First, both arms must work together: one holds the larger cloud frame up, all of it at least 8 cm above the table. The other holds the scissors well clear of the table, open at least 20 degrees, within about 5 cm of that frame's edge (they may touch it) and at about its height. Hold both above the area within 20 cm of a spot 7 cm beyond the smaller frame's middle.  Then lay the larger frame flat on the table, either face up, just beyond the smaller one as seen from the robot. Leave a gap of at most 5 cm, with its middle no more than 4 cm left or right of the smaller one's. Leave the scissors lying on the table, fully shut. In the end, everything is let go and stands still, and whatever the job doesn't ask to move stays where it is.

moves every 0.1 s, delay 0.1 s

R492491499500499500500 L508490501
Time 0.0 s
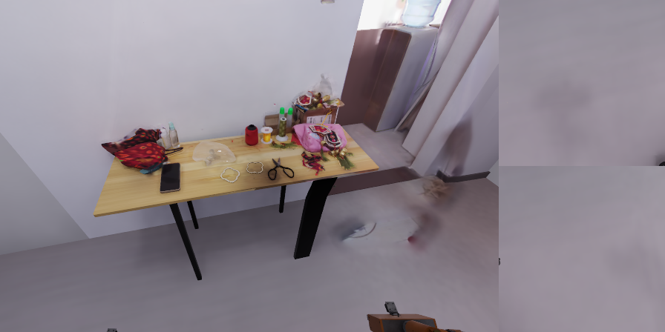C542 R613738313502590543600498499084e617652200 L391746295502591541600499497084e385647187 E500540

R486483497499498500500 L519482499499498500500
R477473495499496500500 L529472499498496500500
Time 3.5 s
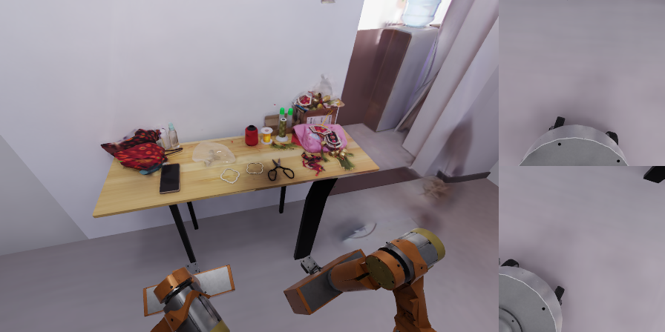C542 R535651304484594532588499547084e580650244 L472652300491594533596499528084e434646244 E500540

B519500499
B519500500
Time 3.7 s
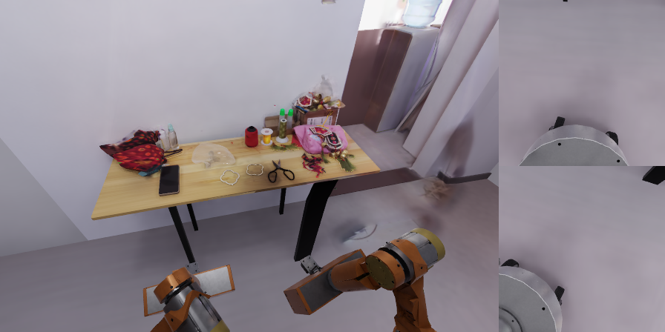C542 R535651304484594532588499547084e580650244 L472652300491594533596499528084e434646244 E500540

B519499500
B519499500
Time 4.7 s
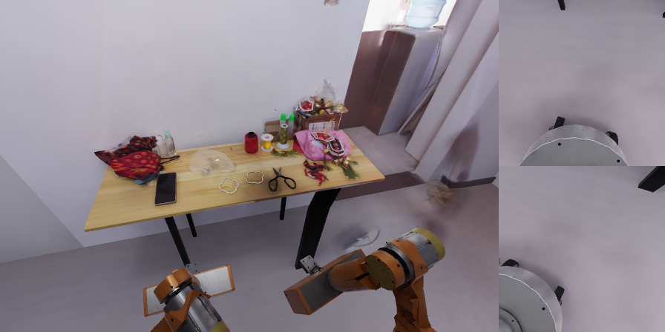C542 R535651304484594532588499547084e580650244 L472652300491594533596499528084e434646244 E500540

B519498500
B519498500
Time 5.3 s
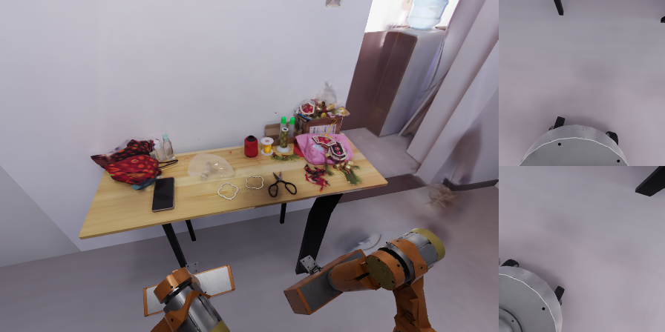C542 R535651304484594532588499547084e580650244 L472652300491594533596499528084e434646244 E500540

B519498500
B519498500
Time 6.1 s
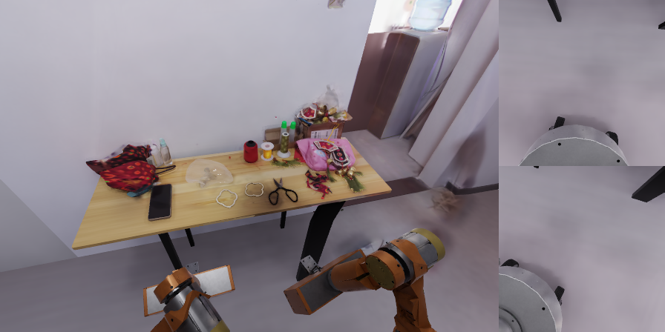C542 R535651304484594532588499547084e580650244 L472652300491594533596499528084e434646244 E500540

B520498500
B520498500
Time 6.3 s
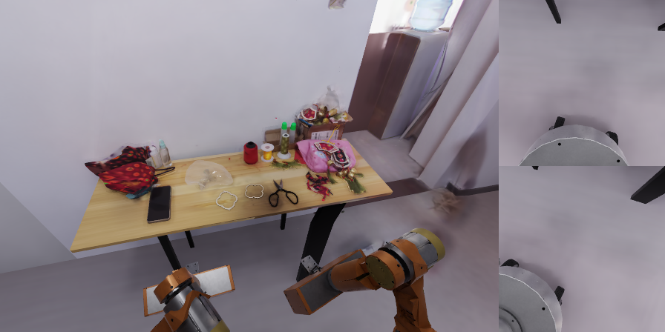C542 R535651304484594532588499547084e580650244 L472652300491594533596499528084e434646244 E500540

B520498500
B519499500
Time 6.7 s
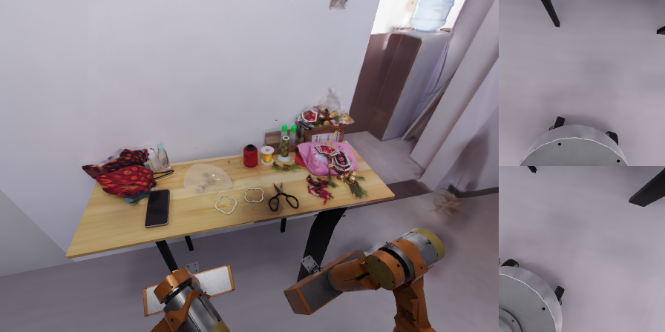C542 R535651304484594532588499547084e580650244 L472652300491594533596499528084e434646244 E500540

B519498500
B519498500
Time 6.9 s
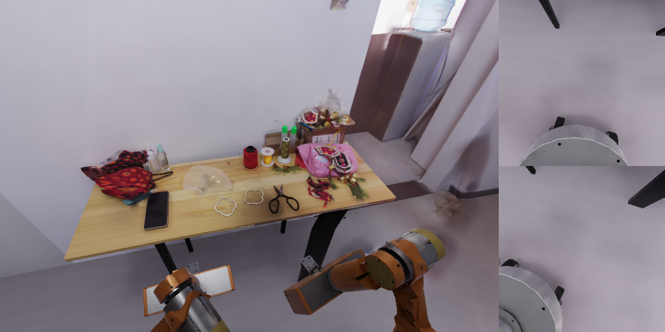C542 R535651304484594532588499547084e580650244 L472652300491594533596499528084e434646244 E500540

B519498500
B519498500
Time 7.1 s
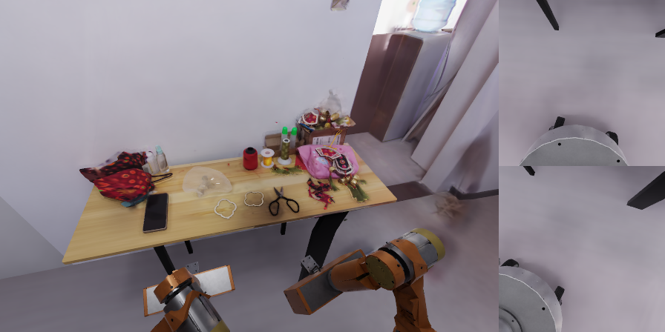C542 R535651304484594532588499547084e580650244 L472652300491594533596499528084e434646244 E500540

B519499500
B519499500
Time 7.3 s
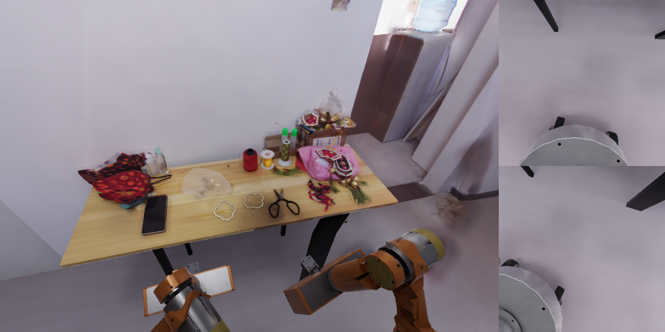C542 R535651304484594532588499547084e580650244 L472652300491594533596499528084e434646244 E500540

B519499500
B519499500
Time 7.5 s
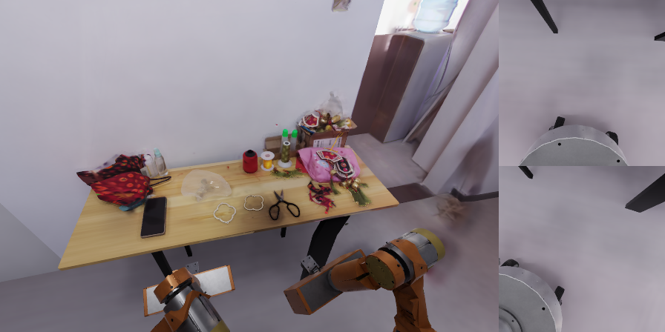C542 R535651304484594532588499547084e580650244 L472652300491594533596499528084e434646244 E500540

B519498500
B519498500
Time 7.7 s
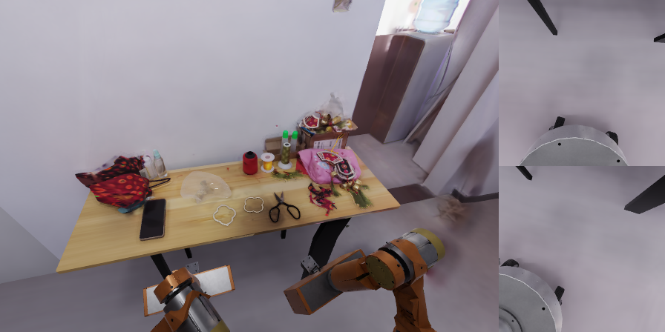C542 R535651304484594532588499547084e580650244 L472652300491594533596499528084e434646244 E500540

B520498500
B520498500
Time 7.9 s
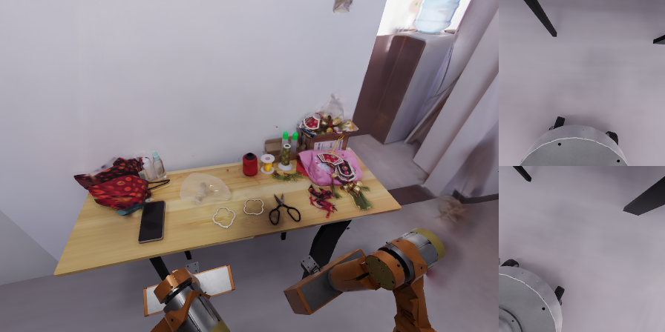C542 R535651304484594532588499547084e580650244 L472652300491594533596499528084e434646244 E500540

B520499500
B519499500
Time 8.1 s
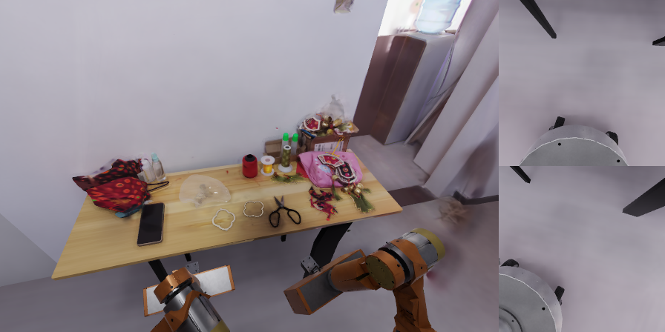C542 R535651304484594532588499547084e580650244 L472652300491594533596499528084e434646244 E500540

B519499500
B519498500
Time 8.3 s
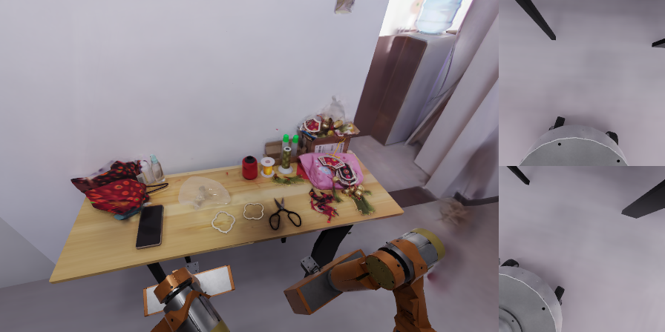C542 R535651304484594532588499547084e580650244 L472652300491594533596499528084e434646244 E500540

B519498500
B519498500
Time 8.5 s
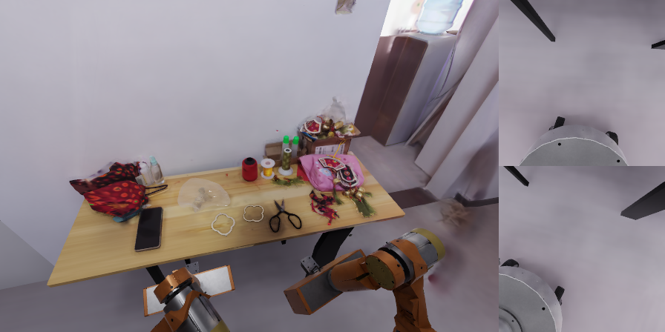C542 R535651304484594532588499547084e580650244 L472652300491594533596499528084e434646244 E500540

B519498500
B519499500
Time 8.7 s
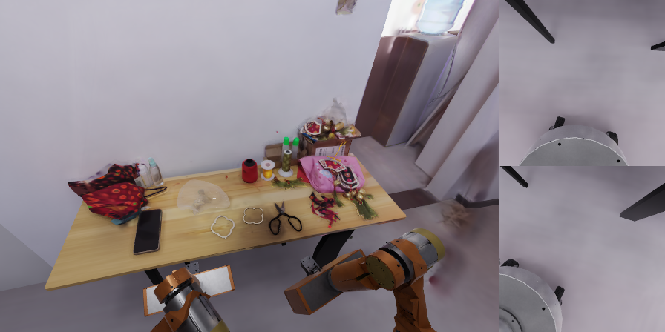C542 R535651304484594532588499547084e580650244 L472652300491594533596499528084e434646244 E500540

B519499500
B519499500
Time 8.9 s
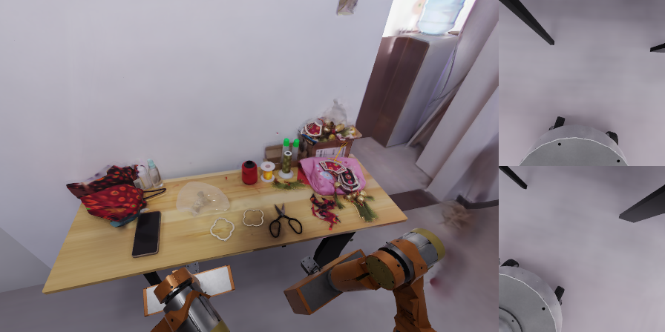C542 R535651304484594532588499547084e580650244 L472652300491594533596499528084e434646244 E500540

B519498500
B519498500
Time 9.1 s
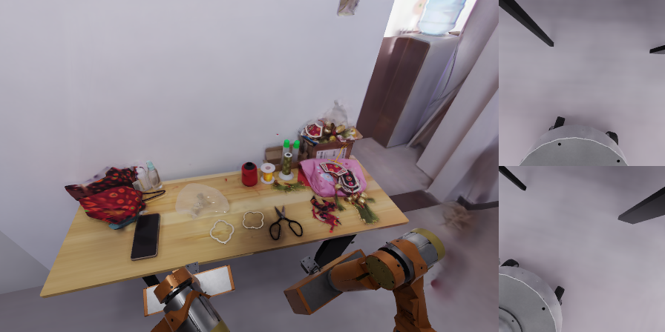C542 R535651304484594532588499547084e580650244 L472652300491594533596499528084e434646244 E500540

B519498500
B519498500
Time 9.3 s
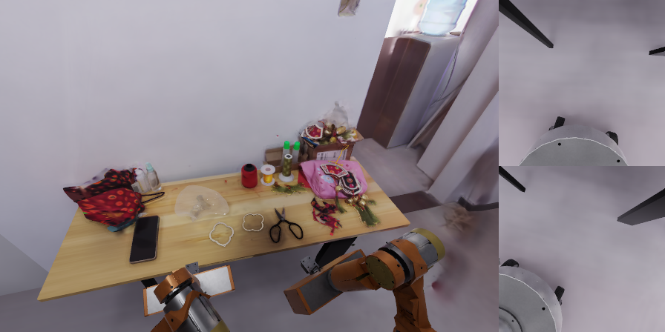C542 R535651304484594532588499547084e580650244 L472652300491594533596499528084e434646244 E500540

B519499500
B520499500
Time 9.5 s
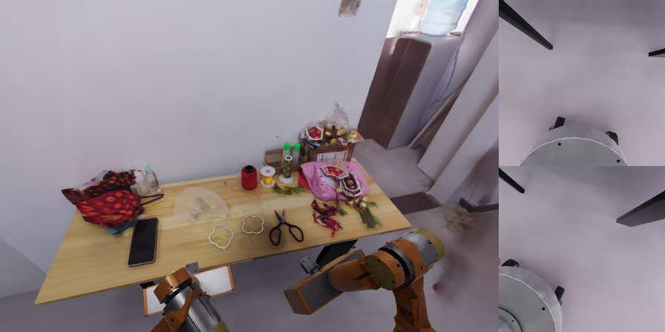C542 R535651304484594532588499547084e580650244 L472652300491594533596499528084e434646244 E500540

B520499500
B520498500
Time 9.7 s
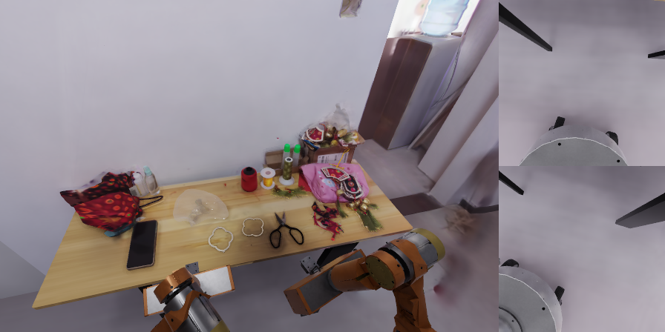C542 R535651304484594532588499547084e580650244 L472652300491594533596499528084e434646244 E500540

B519498500
B519498500
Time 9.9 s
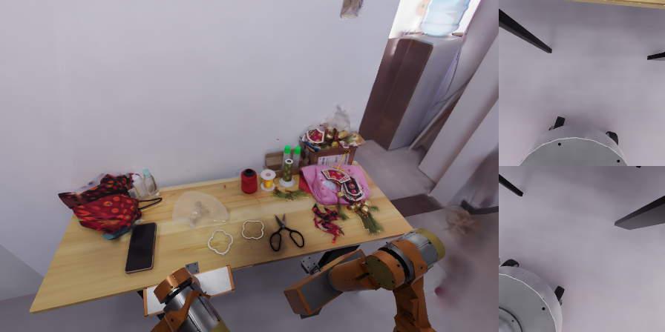C542 R535651304484594532588499547084e580650244 L472652300491594533596499528084e434646244 E500540

B519498500
B519499500
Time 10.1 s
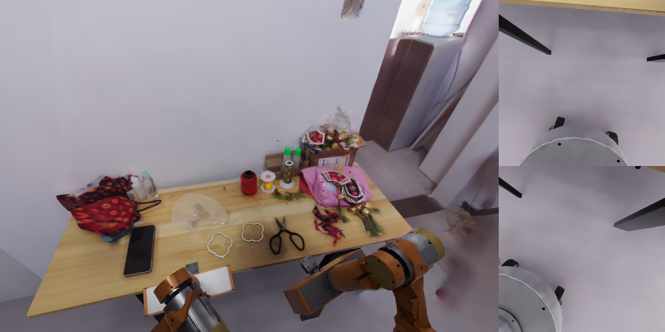C542 R535651304484594532588499547084e580650244 L472652300491594533596499528084e434646244 E500540

B519499500
B519499500
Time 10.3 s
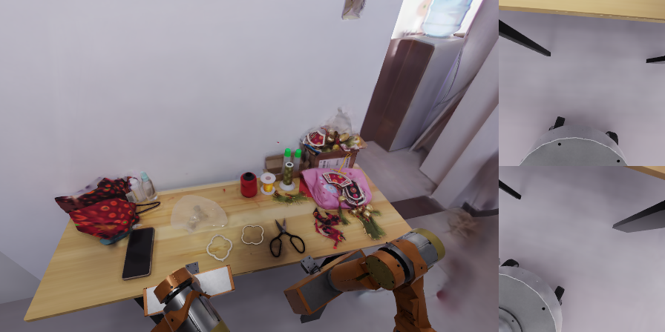C542 R535651304484594532588499547084e580650244 L472652300491594533596499528084e434646244 E500540

B519498500
B519498500
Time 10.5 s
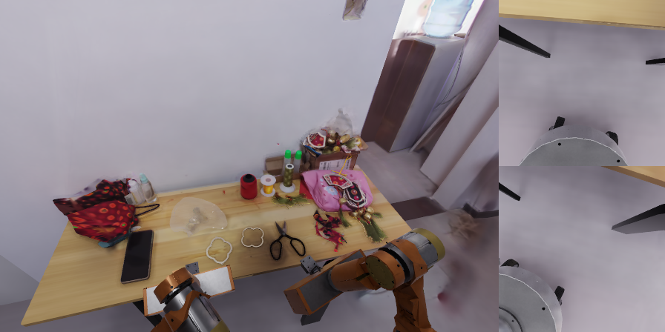C542 R535651304484594532588499547084e580650244 L472652300491594533596499528084e434646244 E500540

B519498500
B519498500
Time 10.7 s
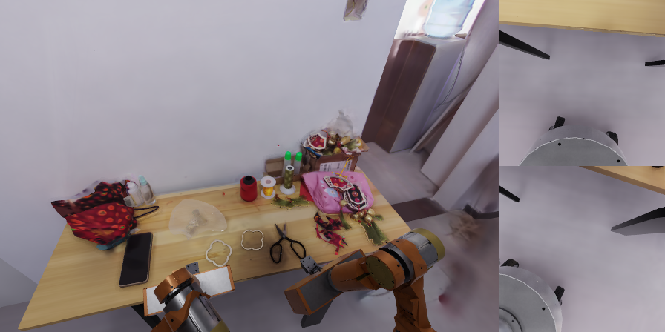C542 R535651304484594532588499547084e580650244 L472652300491594533596499528084e434646244 E500540

B519499500
B519499500
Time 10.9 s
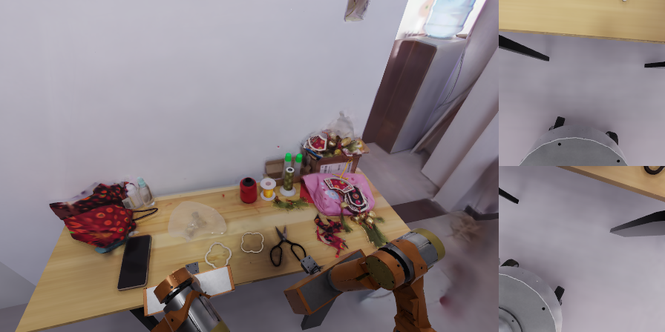C542 R535651304484594532588499547084e580650244 L472652300491594533596499528084e434646244 E500540

B519499500
B520498500
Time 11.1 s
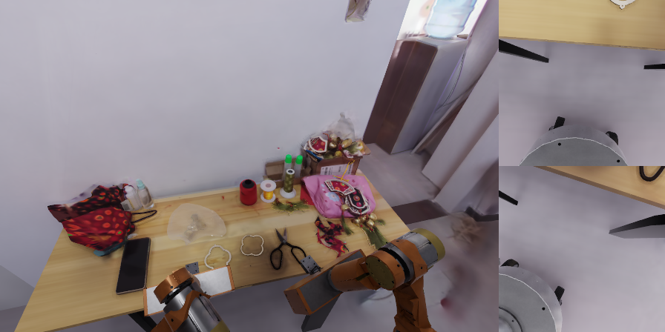C542 R535651304484594532588499547084e580650244 L472652300491594533596499528084e434646244 E500540

B520498500
B520498500
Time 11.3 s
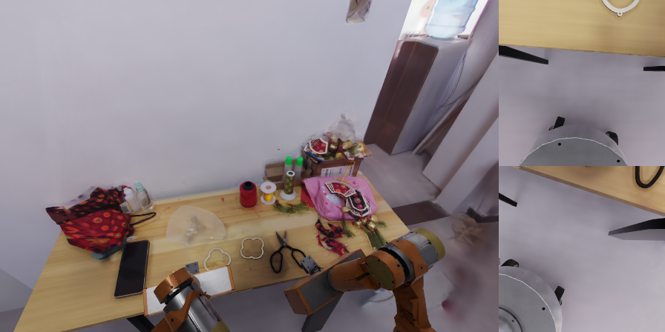C542 R535651304484594532588499547084e580650244 L472652300491594533596499528084e434646244 E500540

B519498500
B519499500
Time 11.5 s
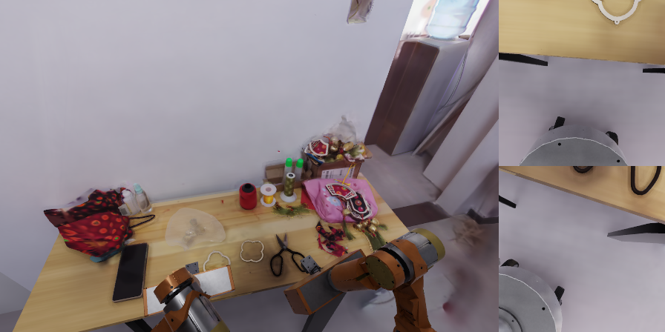C542 R535651304484594532588499547084e580650244 L472652300491594533596499528084e434646244 E500540

B519499500
B519499500
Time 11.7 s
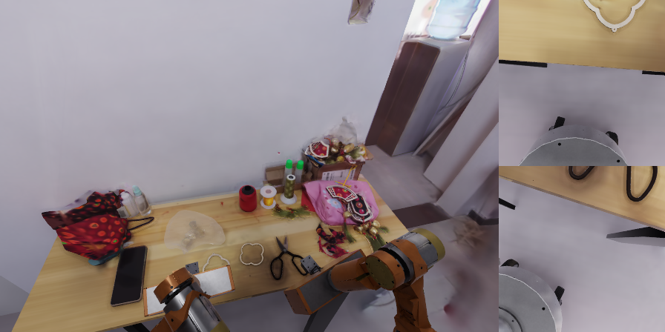C542 R535651304484594532588499547084e580650244 L472652300491594533596499528084e434646244 E500540

B519498500
B519498500
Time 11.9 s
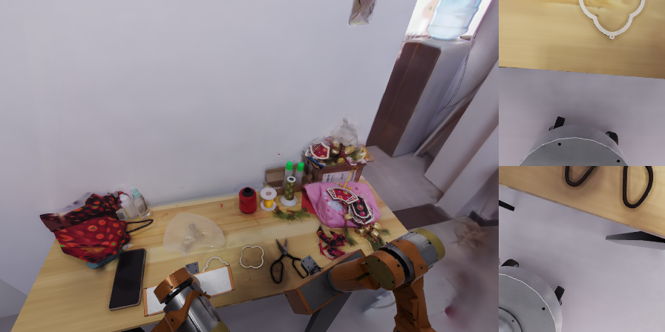C542 R535651304484594532588499547084e580650244 L472652300491594533596499528084e434646244 E500540

B519498500
B519498500
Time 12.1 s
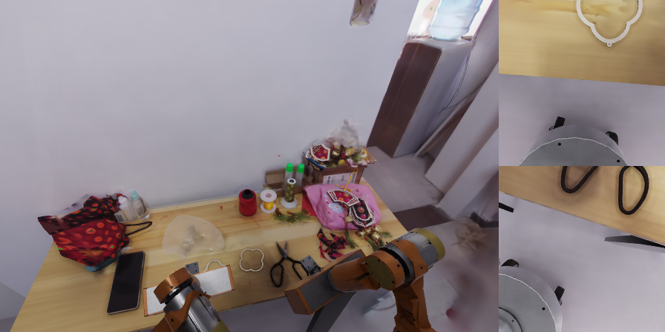C542 R535651304484594532588499547084e580650244 L472652300491594533596499528084e434646244 E500540

B519499500
B519499500
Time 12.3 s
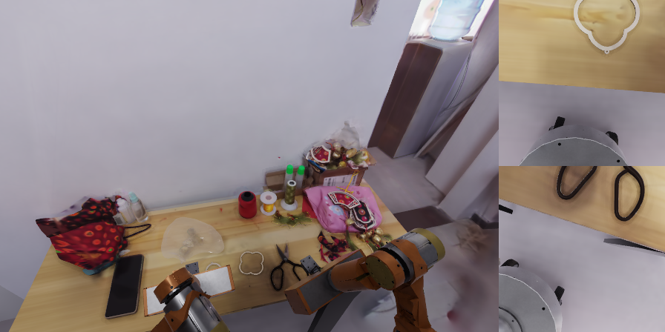C542 R535651304484594532588499547084e580650244 L472652300491594533596499528084e434646244 E500540

B519499500
B519498500
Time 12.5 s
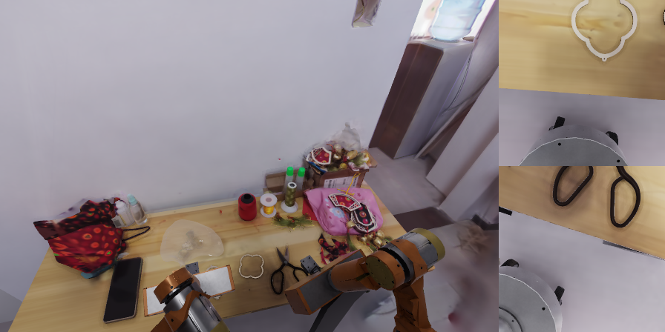C542 R535651304484594532588499547084e580650244 L472652300491594533596499528084e434646244 E500540

B519498500
B519498500
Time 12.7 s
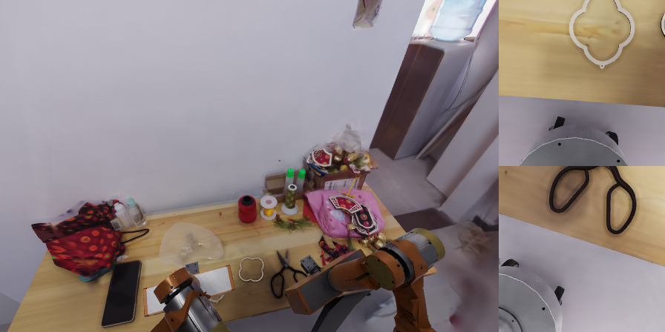C542 R535651304484594532588499547084e580650244 L472652300491594533596499528084e434646244 E500540

B520498500
B520499500
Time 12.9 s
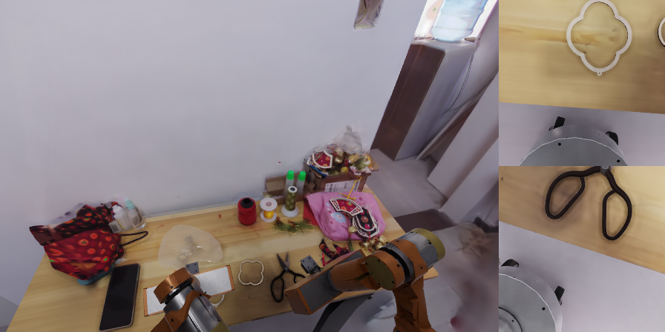C542 R535651304484594532588499547084e580650244 L472652300491594533596499528084e434646244 E500540

B520499500
B519499500
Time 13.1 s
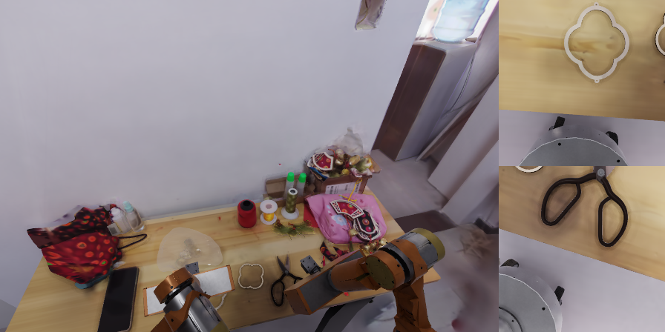C542 R535651304484594532588499547084e580650244 L472652300491594533596499528084e434646244 E500540

B519498500
B519498500
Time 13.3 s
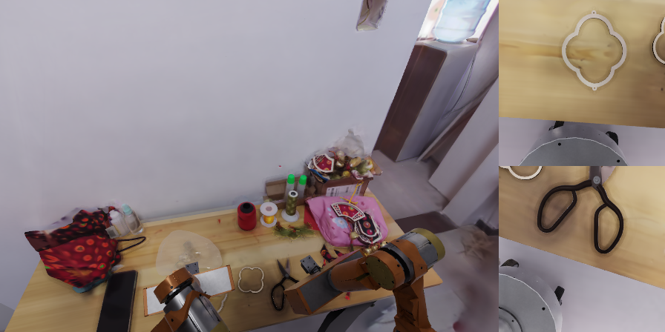C542 R535651304484594532588499547084e580650244 L472652300491594533596499528084e434646244 E500540

B519498500
B519498500
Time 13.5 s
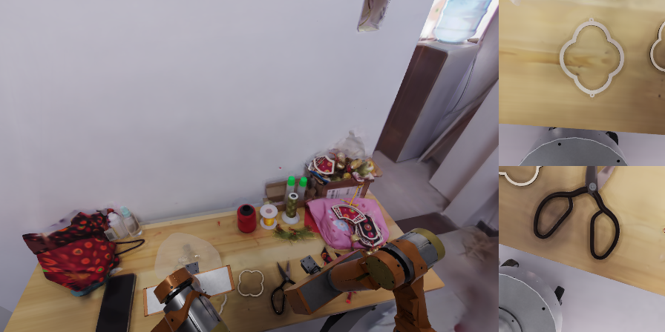C542 R535651304484594532588499547084e580650244 L472652300491594533596499528084e434646244 E500540

B519499500
B519499500
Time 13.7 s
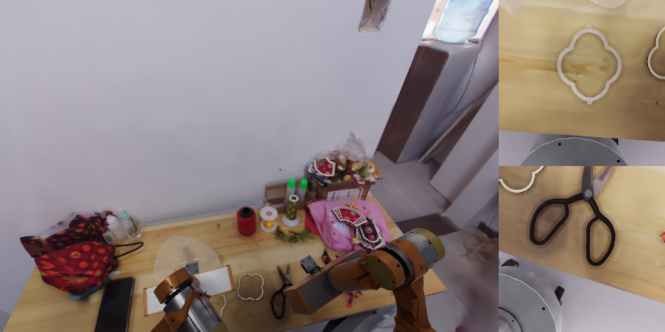C542 R535651304484594532588499547084e580650244 L472652300491594533596499528084e434646244 E500540

B519499500
B519498500
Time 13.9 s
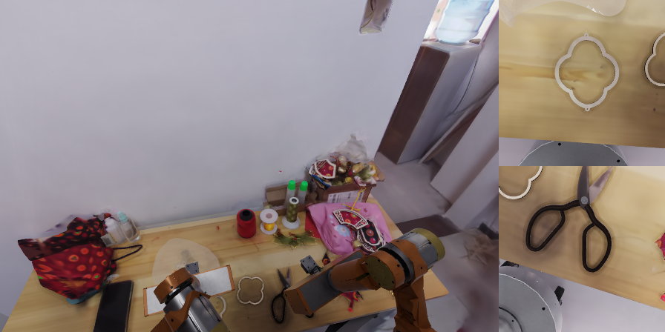C542 R535651304484594532588499547084e580650244 L472652300491594533596499528084e434646244 E500540

B519498500
B519498500
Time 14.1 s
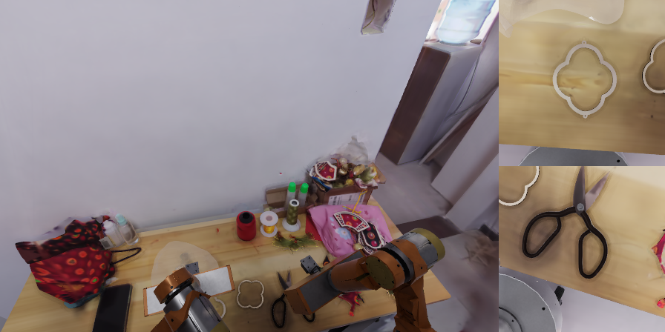C542 R535651304484594532588499547084e580650244 L472652300491594533596499528084e434646244 E500540

B514499500
B510499500
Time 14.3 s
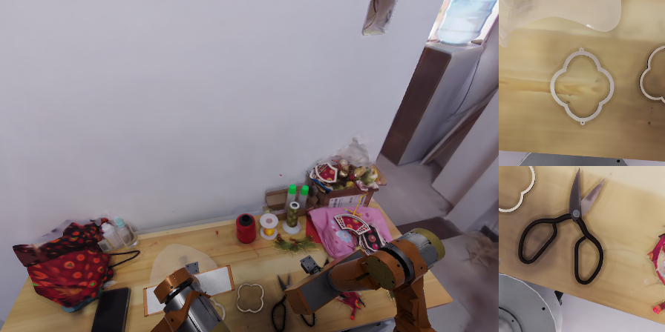C542 R535651304484594532588499547084e580650243 L472652300491594533596499528084e434646244 E500540

B505499500
hold
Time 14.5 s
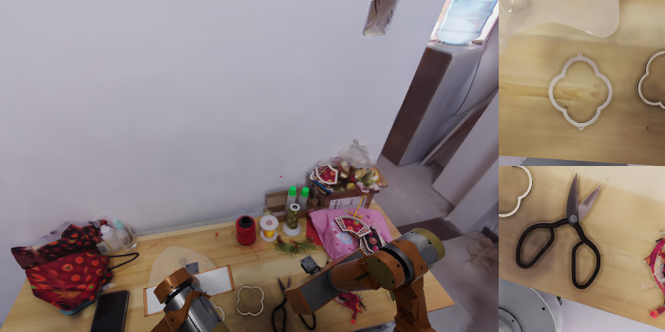C542 R535651304484594532588499547084e580650244 L472652300491594533596499528084e434646244 E500540

hold
hold
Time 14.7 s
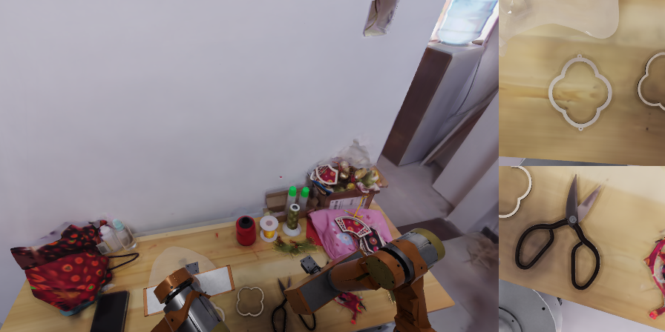C542 R535651304484594532588499547084e580650244 L472652300491594533596499528084e434646244 E500540

R500509496496500498460 L495509496496499499460
R500518492492500495460 L491517492492499498460
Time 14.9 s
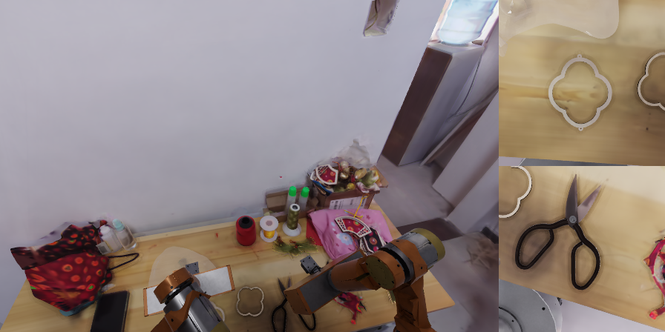C542 R535653303485594529588499547064e580650244 L471653300491595531596499529063e434647243 E500540

R501528489487500493460 L487526488487499496464e482507499
R501535486484500491475e502499507 L484533485484498495480e475508500
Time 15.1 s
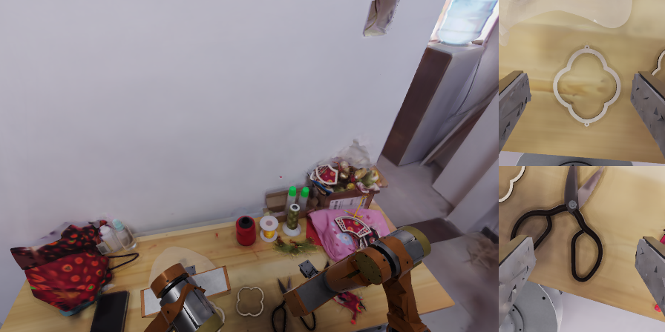C542 R535659301490598520588499548032e579650244 L469658297494597522596499529034e430648243 E500540

R501535489486501492491e505500507 L486533488486499496493
R501531492490500494500 L489531491488499497500
